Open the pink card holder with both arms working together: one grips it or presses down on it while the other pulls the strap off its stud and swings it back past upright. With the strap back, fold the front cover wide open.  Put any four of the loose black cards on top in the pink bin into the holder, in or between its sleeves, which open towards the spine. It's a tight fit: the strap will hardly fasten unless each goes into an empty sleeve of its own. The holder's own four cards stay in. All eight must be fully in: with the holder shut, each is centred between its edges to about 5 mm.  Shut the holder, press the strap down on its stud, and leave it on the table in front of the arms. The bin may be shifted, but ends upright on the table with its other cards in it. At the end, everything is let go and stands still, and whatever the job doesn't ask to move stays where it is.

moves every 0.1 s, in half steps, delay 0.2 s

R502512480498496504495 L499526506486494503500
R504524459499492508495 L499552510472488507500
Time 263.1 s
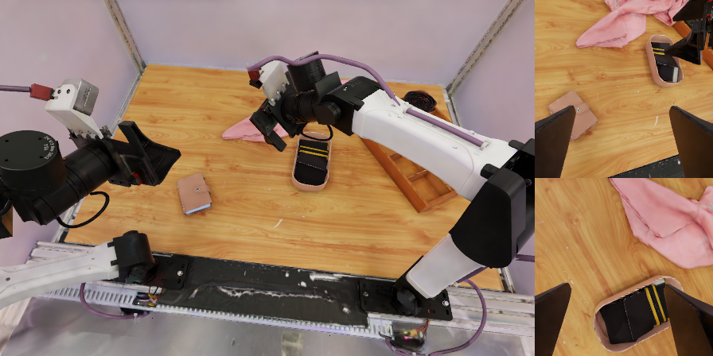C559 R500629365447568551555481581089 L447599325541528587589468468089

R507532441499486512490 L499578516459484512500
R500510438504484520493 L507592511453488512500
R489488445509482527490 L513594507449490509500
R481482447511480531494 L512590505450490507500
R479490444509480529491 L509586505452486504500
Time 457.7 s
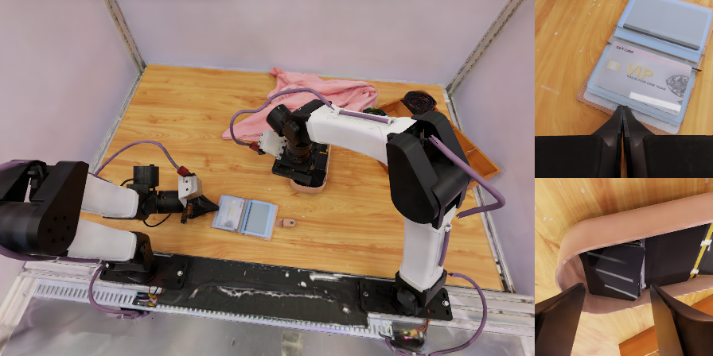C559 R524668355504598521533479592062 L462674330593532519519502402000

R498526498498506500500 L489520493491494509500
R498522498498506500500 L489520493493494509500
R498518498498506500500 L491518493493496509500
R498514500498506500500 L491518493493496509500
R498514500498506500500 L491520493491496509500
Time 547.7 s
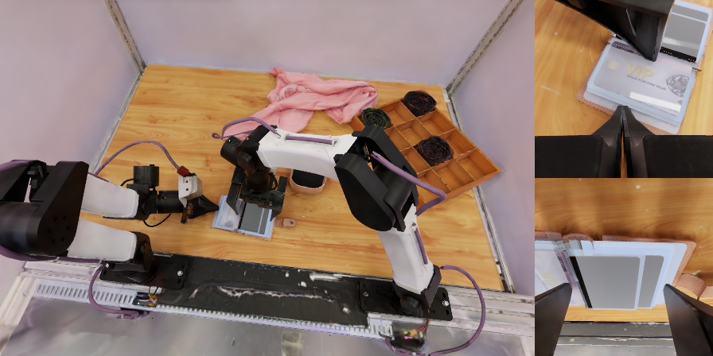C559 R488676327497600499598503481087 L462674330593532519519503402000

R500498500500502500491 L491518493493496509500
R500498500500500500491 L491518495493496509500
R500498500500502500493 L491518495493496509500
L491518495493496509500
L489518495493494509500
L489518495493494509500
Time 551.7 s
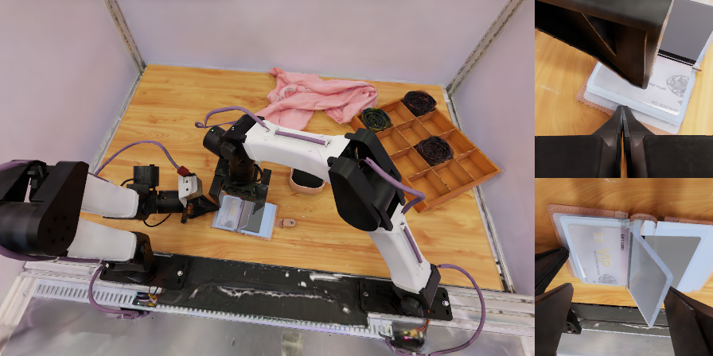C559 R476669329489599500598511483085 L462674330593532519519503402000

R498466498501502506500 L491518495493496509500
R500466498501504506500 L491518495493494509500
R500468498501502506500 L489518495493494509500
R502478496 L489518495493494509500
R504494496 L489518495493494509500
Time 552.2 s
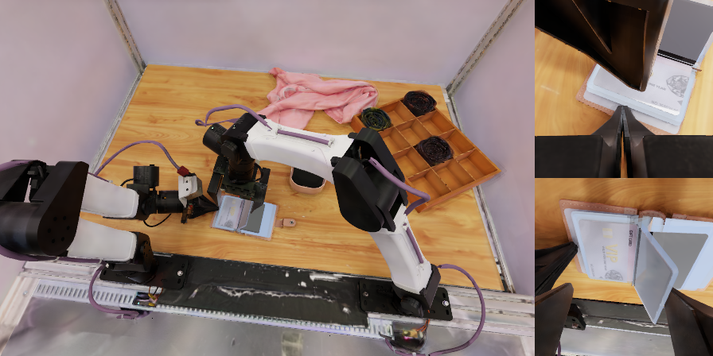C559 R475666329485599502597515482085 L462674330593532519519503402000

R506508495 L491518495493496509500
R508512495497500494500 L491518495493496509500
R506512495 L491518495493496509500
R506510495 L491518495493496509500
R504510500 L489518495493494509500
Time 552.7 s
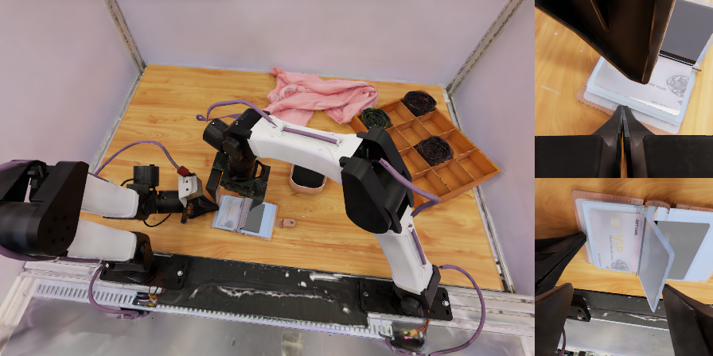C559 R475664329484599502597516482085 L462674330593532519519503402000

R502510502 L489518495493494509500
R502510502 L491518495493496509500
R500508500 L491518495493496509500
R498508500 L491518495493496509500
R498508500 L489518495493494509500
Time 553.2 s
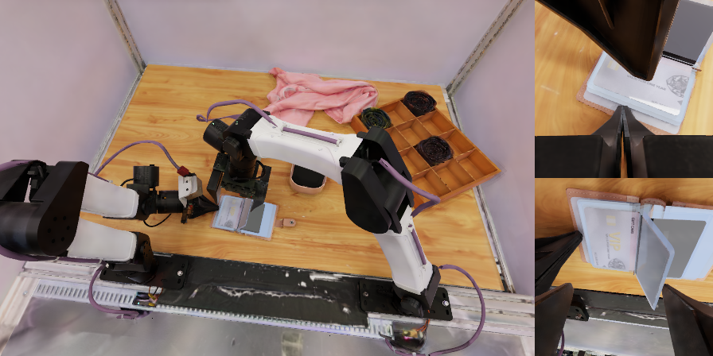C559 R475664328485599501597515482085 L462674330593532519519503402000

R500508502 L489518495493494509500
R500504502 L491518495493496509500
R498498504 L491518495493496509500
R498498502 L491518495493496509500
R498498502 L489518495493494509500
R498498502 L489518495493494509500
R485496507503500510485 L491518495493496509500
R471496511504500518485 L491518495493496509500
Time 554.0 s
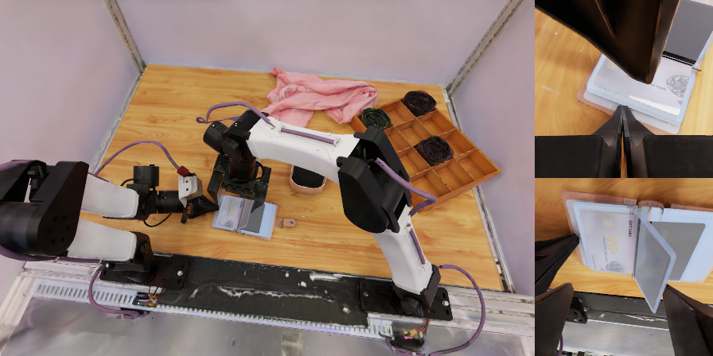C559 R475665328486599501597514482085 L462674330593532519519503402000

R463500513504500524469 L491518495493496509500
R457504510505500530479 L491518495493496509500
R459514508504500522468 L489518495493494509500
R459518508503500514481 L489518495493494509500
R461512510503500506484 L491518495493496509500
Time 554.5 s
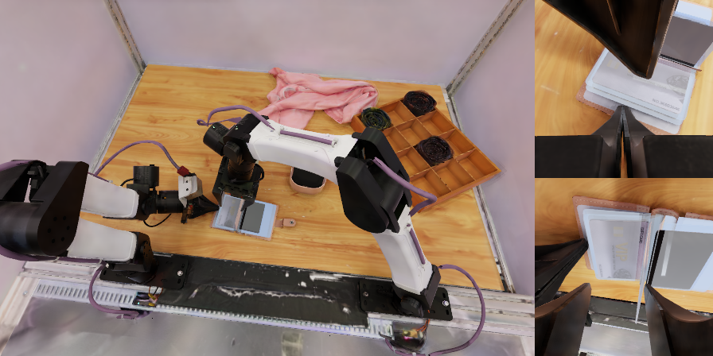C559 R473668329480598502596520482046 L462674330593532519519503402000

R469520509500500498495 L491518493493496509500
R475520508499500494494 L491518495493496509500
R482516500499500490500 L489518495493494509500
R495492494499498486500 L489518495493494509500
R507472491499498486500 L491518495493496509500
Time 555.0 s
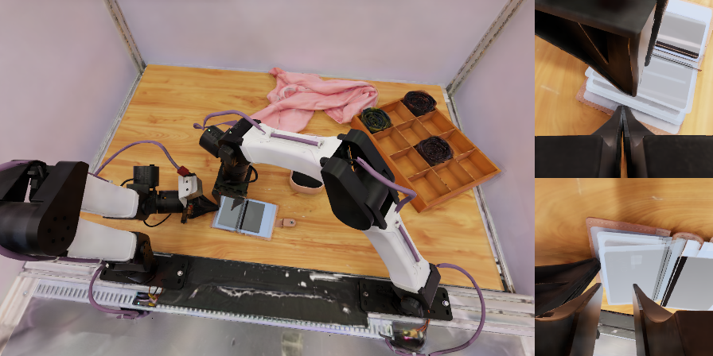C559 R468673332481598501596519481027 L462674330593532519519503402000

R527466488499498486514 L491518495493496509500
R545472486499500488514 L491518495493496509500
R557480485499500488520 L491518495493496509500
R565474486501500492511 L491518495493496509500
R559470489504498496518 L489518495493494509500
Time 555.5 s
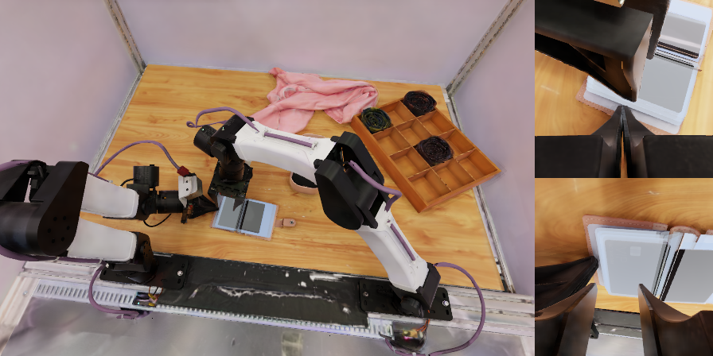C559 R471673330489599499598511481042 L462674330593532519519503402000

R552468497506498501512 L489518495493494509500
R543474504506498503508 L491518495493496509500
R527480506506496503500 L491518495493496509500
R519482508509494505512 L491518495493496509500
R515482507509494505512 L491518495493494509500
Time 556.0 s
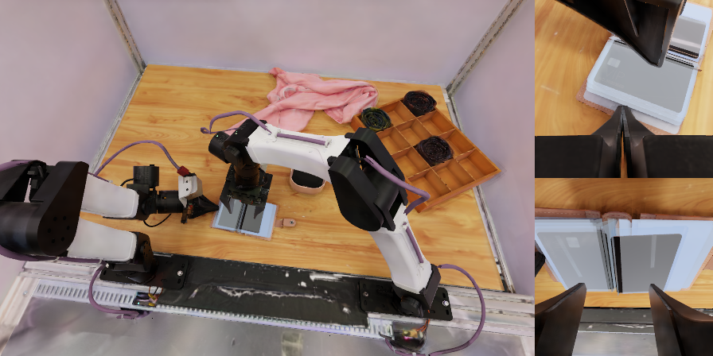C559 R482672326495600496598504479060 L462674330593532519519503402000

R518482504509494505509 L489518495493494509500
R517480507509494505500 L489518495493494509500
R517478509509494507500 L489518495493494509500
R517478509509496507500 L491518495493496509500
R515480509509496507500 L491518495493496509500
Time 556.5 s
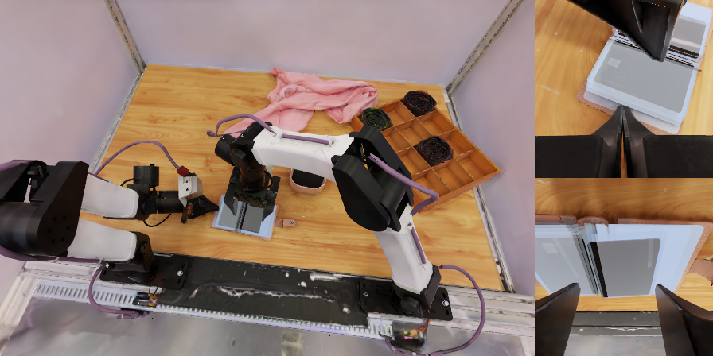C559 R485674325496600496598503480072 L462674330593532519519503402000

R507478509509496507500 L491518495493496509500
R501476510509494507500 L489518495493494509500
R499476510509494507500 L489518495493494509500
R499476510509494507500 L491518495493496509500
R501476510509494507500 L491518495493496509500
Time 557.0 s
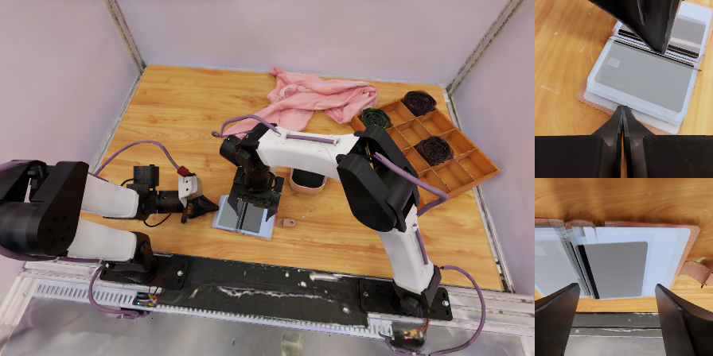C559 R487674325496600496598504479072 L462674330593532519519503402000

R499478508507496505500 L491518495493496509500
R501484506504498504500 L489518495493494509500
R500496504 L489518495493494509500
R502504502 L491518495493496509500
R500506500 L491518493493496509500
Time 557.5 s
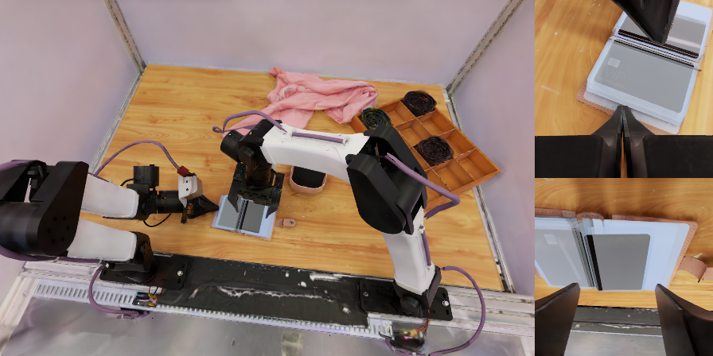C559 R486671326492600500598507482072 L462674330593532519519503402000

R500506500 L491518495493496509500
R500504498 L489518495493494509500
R500504498 L491518495493496509500
R500504498 L491518495493496509500
R500504498 L491518495493496509500
R500504498 L489518495493494509500
R500504498 L489518495493494509500
R500504498 L491518495493496509500
R500504498 L491518493493496509500
R500504498 L491518495493496509500
R500504498 L491518495493496509500
R500504498 L491518495493496509500
R500504498 L489518495493494509500
R500504500 L489518495493494509500
R500504500 L491518495493496509500
R502510500 L491518495493496509500
R502514498 L491518495493496509500
R502518498 L489518495493494509500
R502522498 L489518495493494509500
R502522498 L491518495493496509500
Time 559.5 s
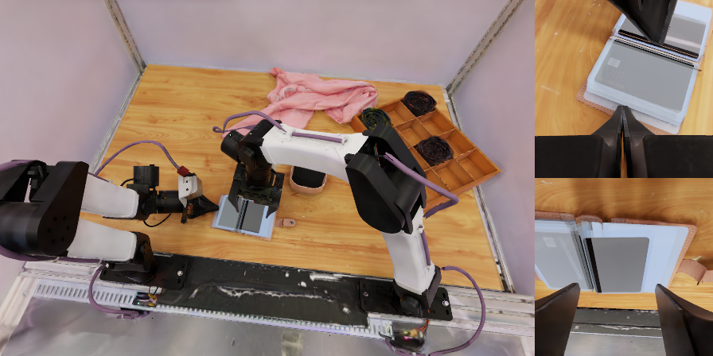C559 R487672326493600499598507482072 L462674330593532519519503402000

R502522500500500498500 L491518495493496509500
R502522500 L491518495493496509500
R502518500 L491518493493494509500
R504514500 L489518495493494509500
R504508500 L489518495493494509500
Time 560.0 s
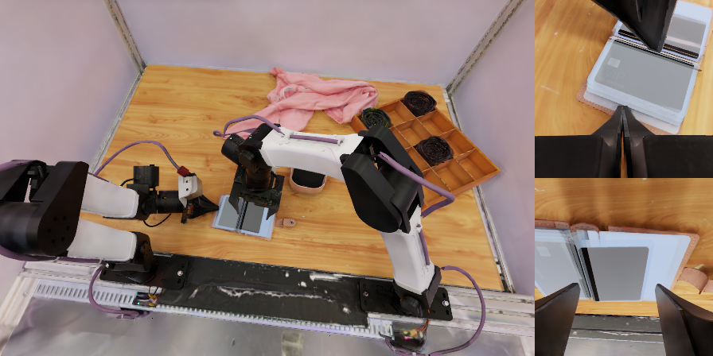C559 R487675326493600499598506482072 L462674330593532519519503402000

R504506500 L489518495493494509500
R502506500 L491518495493496509500
R502506500 L491518495493496509500
R502504500 L491518493493496509500
R502504500 L489518495493496509500
L489518495493494509500
